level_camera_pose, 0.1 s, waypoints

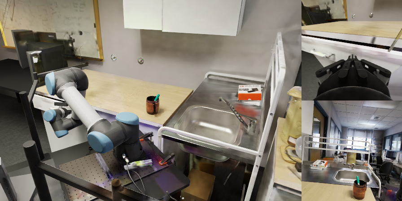R -615 811 1478, 12 39 91, 99 0 -13, 1. Camera 748, 0 44 90, 100 0 0
R346703620512539591599500487001

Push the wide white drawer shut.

R351704628519534592598498480000
